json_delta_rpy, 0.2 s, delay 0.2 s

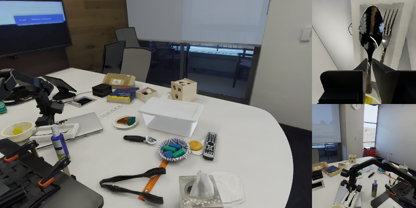R 430 320 86, 12 9 -99, -79 -60 -15, 7. Camera -40 -629 620, 77 46 -44, 50 -87 -4

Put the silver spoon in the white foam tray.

{"arm": {"position": {"x": 0.3, "y": -0.3, "z": -4.5}, "grip": 0.00}}
